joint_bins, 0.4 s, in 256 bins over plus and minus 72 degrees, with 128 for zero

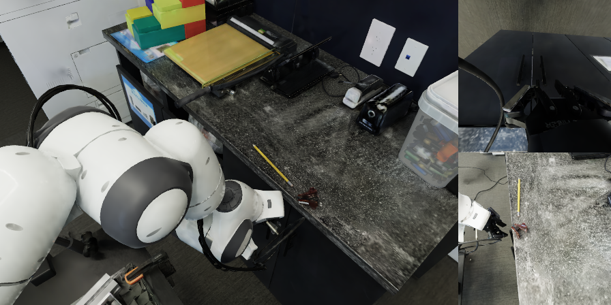R joints 13 60 -6 -109 -10 199 14, 665 107 -116, 48 7 -88, -13 99 0, 45. Camera 275 -223 763, 39 52 -76, 80 -60 0

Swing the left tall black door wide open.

127 132 128 133 128 127 128 129
